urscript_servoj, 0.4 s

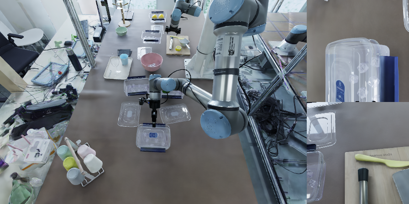R joints 16 -75 130 -132 92 172, 247 -353 140, 2 -51 -86, -99 10 -8, 88. L joints -38 -90 -110 -70 -90 -52, 388 639 90, 0 72 -70, 0 -70 -72, 20. Camera 368 1123 1015, 3 -59 -81, -100 -4 0
servoj([0.2771, -1.3026, 2.2705, -2.3027, 1.6108, 3.0053]) # right
rq_move(0) # right
servoj([-0.6689, -1.5749, -1.9249, -1.2160, -1.5724, -0.9139]) # left
rq_move(198) # left

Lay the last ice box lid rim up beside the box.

servoj([-0.7039, -1.5526, -1.9905, -1.1696, -1.5725, -0.8792]) # left
rq_move(255) # left
